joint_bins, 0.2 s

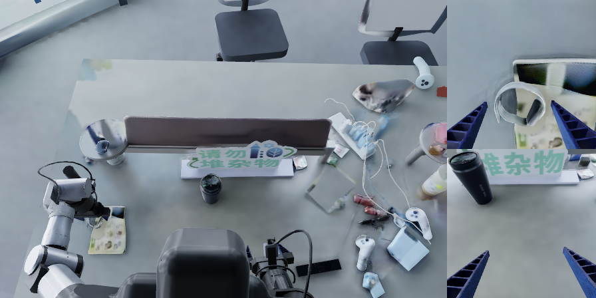R joints 47 -21 14 -143 -8 30 -87, 251 -213 132, 82 14 -55, 15 -99 -2, 103. L joints -34 46 -12 -56 49 83 93, 376 438 21, 0 0 -100, 2 -100 0, 89. Camera -23 -46 1301, 49 -2 -87, 0 -100 2

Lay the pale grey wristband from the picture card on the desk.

128 128 128 128 128 128 128 255 129 128 128 127 128 128 127 191
